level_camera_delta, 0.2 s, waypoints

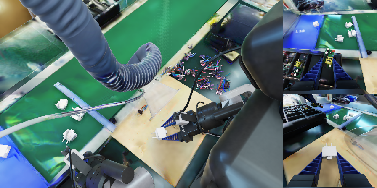R 85 787 293, -85 51 -13, -16 0 99, 44. L -208 723 149, -64 67 37, 55 7 83, 37. Camera 844, 0 86 52, 100 0 0

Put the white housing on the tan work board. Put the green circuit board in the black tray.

R469507483500504500456 L521511480498489497463
